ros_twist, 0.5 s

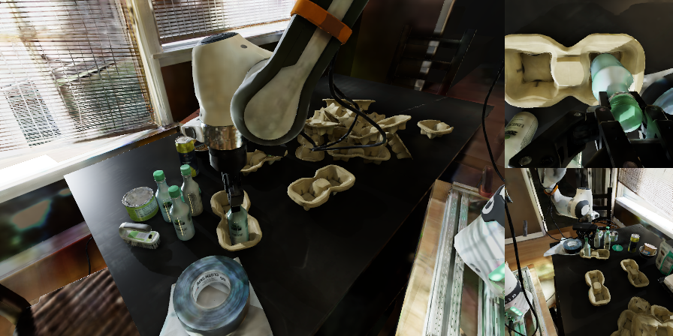R 494 202 139, 0 0 -100, -79 62 0, 25. Camera 199 506 540, 50 -64 -58, -80 -59 -4

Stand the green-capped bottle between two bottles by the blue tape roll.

twist: {linear: {x: -0.001, y: -0.001, z: 0.106}, angular: {x: 0.00, y: 0.00, z: 0.00}}
gripper: {position: 0.000}
